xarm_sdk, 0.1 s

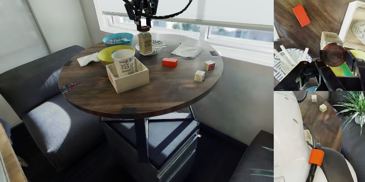R 708 -112 181, -2 0 -100, -99 13 2, 44. Camera 234 -586 366, 51 62 -59, 71 -70 -11
arm.set_servo_cartesian([707.9, -112.4, 180.7, 178.7, -0.4, -97.6])
arm.set_gripper_position(422)

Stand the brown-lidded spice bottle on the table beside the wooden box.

arm.set_servo_cartesian([725.1, -116.6, 142.8, 179.7, -0.3, -98.5])
arm.set_gripper_position(32)
